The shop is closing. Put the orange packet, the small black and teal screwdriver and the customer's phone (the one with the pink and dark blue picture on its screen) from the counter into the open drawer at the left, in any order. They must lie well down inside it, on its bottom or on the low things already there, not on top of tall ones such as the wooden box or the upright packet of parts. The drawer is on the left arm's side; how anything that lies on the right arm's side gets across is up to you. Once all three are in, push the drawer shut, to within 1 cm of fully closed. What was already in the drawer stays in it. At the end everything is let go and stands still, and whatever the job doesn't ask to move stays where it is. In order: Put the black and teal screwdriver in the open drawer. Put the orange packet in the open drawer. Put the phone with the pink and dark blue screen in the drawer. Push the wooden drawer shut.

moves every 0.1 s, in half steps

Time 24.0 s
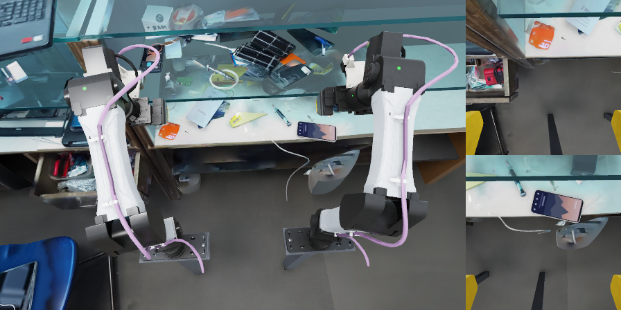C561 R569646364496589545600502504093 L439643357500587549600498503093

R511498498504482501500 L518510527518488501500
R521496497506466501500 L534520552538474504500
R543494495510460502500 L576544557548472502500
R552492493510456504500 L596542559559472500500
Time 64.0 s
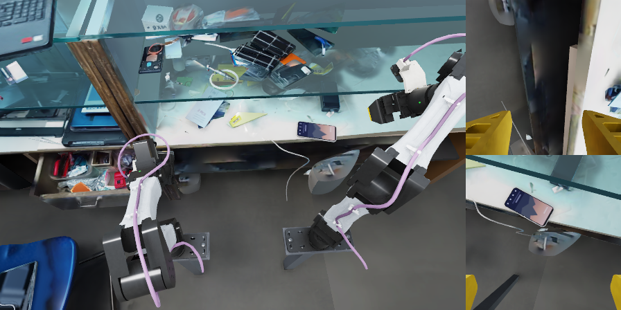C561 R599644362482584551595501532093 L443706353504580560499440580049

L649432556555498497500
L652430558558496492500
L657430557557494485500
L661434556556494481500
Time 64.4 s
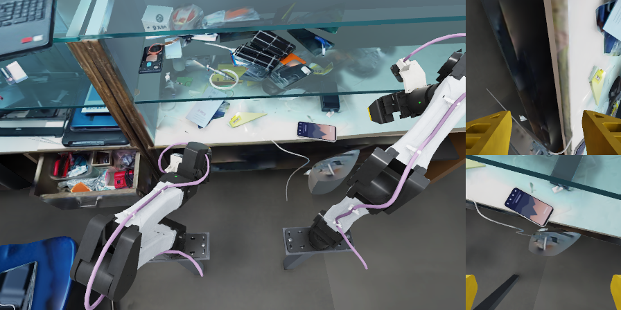C561 R599644362482584551595501532093 L477705357513569571512428568049

L664440550552494478500
L670436551551496476500
L681420559553498472500
L691414561554500471500
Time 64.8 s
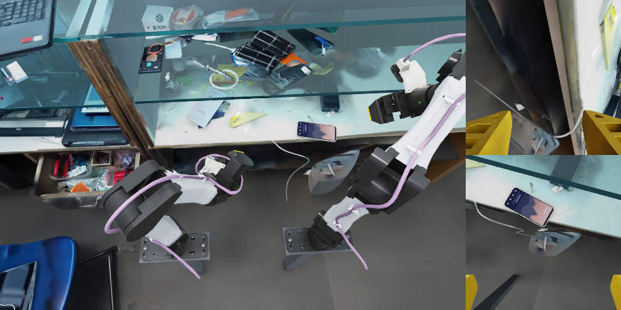C561 R599644362482584551595501532093 L504710358518562577518421559049

L692420553551502472500
L691430544547504475500
L688432542544504477500
L684432539542504477500
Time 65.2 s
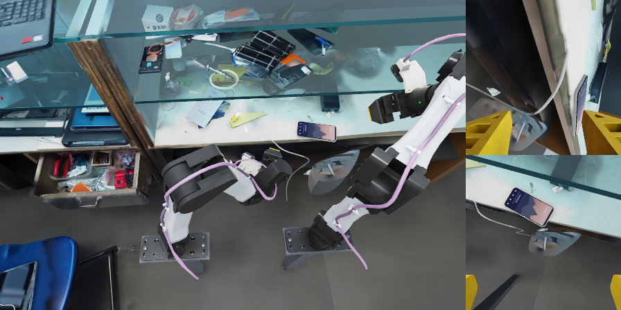C561 R599644362482584551595501532093 L530711362525550583519414547049

L674436541542498479500
L665444542544494481500
L649456545545486483500
L632466545545480485500
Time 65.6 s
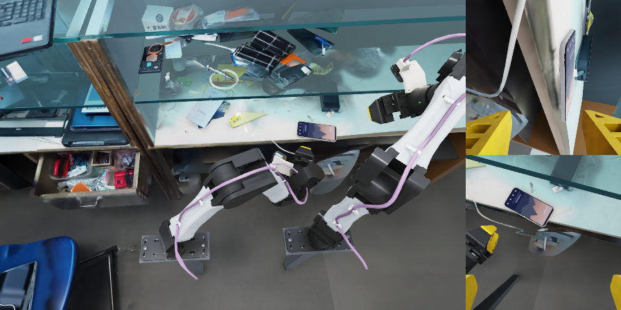C561 R599644362482584551595501532093 L560714368527532591513405530049

L622472545545476485500
L618472546545474485500
L595460552539480484500
L571450559535488488500
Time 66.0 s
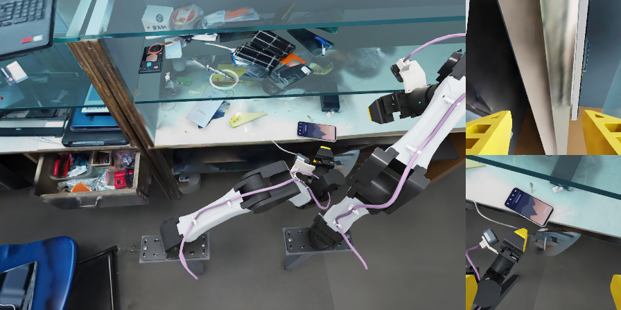C561 R599644362482584551595501532093 L577721374521516596508401515049

L540438564528492489500
L527434567526494488500
L509440564520492489500
L503450557516492490500
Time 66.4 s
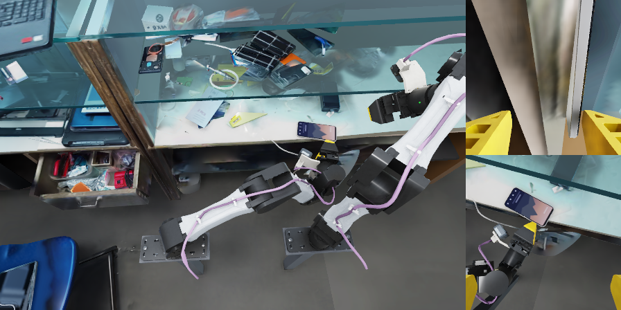C561 R599644362482584551595501532093 L582721382518505598504400505049

L504452535511496494500
L509450520509498493500
L508450512507500495500
L508450512507500493500
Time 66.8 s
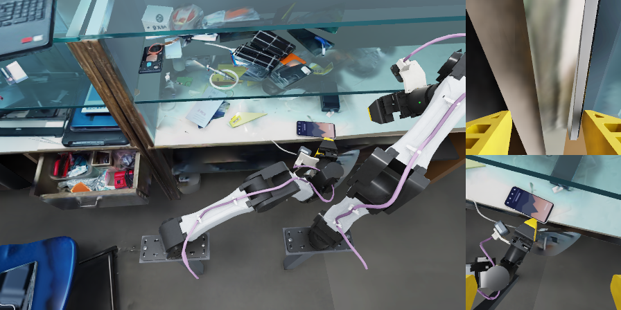C561 R599644362482584551595501532093 L582721384517504598504400504049

L508450512507500493500
L510450512507500493500
L508452512507500493500
L507458509505500493500
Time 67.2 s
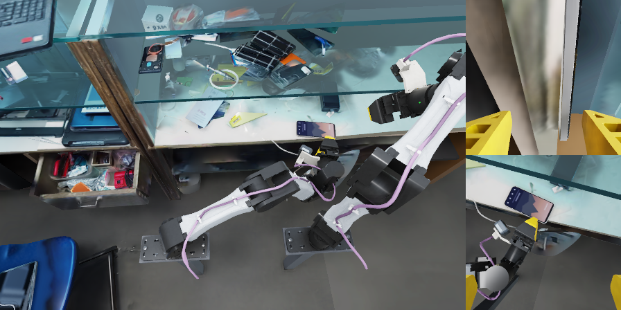C561 R599644362482584551595501532093 L583718385517502599503400502049

L505468507
L505474505
L506476501
L506478501
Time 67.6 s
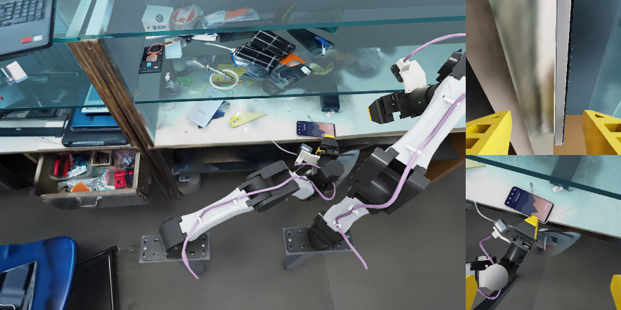C561 R599644362482584551595501532093 L582718386516502599502400501049

L506480501
L504480501
L504480501
L504482501
L502486500
L500494500
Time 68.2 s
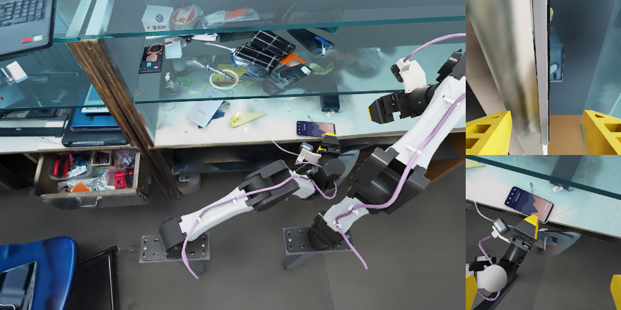C561 R599644362482584551595501532093 L583715386516501599501400500049

hold
L500506500
L500508500
L500506500
L500506500
L500506500
L500506500
L500504500
L502504500
L502504500500500502460
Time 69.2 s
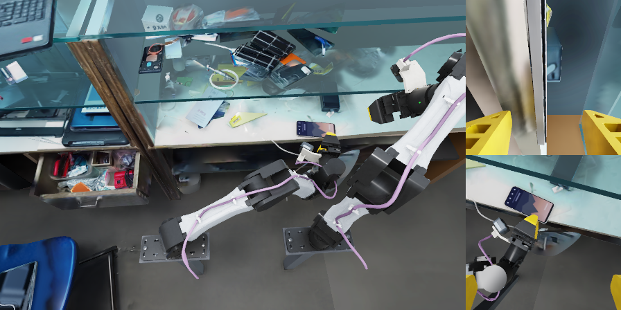C561 R599644362482584551595501532093 L583714386516500599500400500039

L502504500500500502460
L500506500500500502472
L500508500500500502492
L500508500500500502493
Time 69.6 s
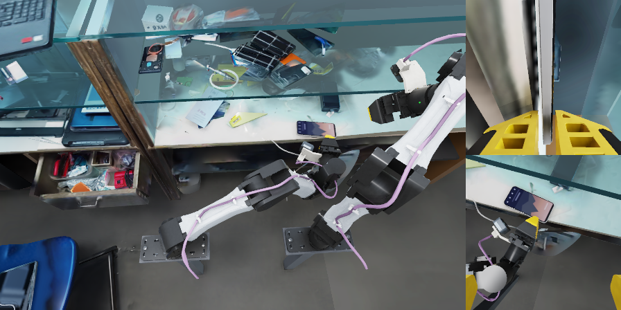C561 R599644362482584551595501532093 L583714386516500599500400500008

L500506500500500502493
L500506500500500502493
L501506492
L500506486
L501504480
L500504474
L497504479
L497504481
L497504481
L497504481
L497504481500500502521
L497504481500500502521
L499502484500500502516
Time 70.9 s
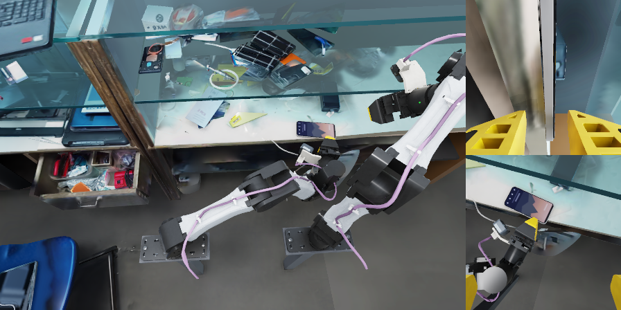C561 R599644362482584551595501532093 L583716385517501599502400501027

L499488492
L498484500
L497482504
L494486511
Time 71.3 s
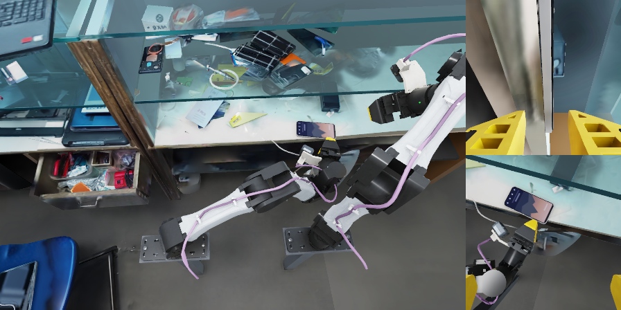C561 R599644362482584551595501532093 L583715383517501599502400501028

L489492516
L484500522500498500500
L484506524500496500500
L486506522
